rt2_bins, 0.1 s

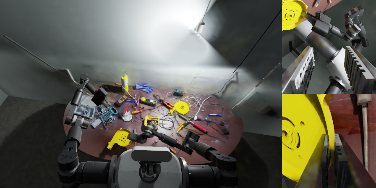R 314 115 88, 14 42 -89, -14 -88 -44, 6. L 522 316 319, -59 -74 -31, 35 -58 74, 32. Camera -97 49 1439, 55 0 -83, 3 -100 2

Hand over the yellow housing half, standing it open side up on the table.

0 126 128 127 128 130 124 255 128 128 128 128 128 128 155
